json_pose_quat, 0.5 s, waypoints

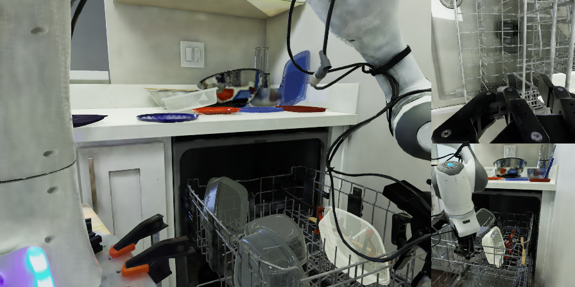R 556 -190 -243, 1 30 -95, 27 92 29, 31. Camera 2 -328 93, 59 78 -20, 80 -60 0
{"arm": {"position": [0.556, -0.190, -0.243], "rotation": [0.013, -0.135, -0.979, -0.150], "gripper": 0.031}}

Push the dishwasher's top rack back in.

{"arm": {"position": [0.574, -0.146, -0.251], "rotation": [-0.021, -0.132, -0.977, -0.167], "gripper": 0.032}}
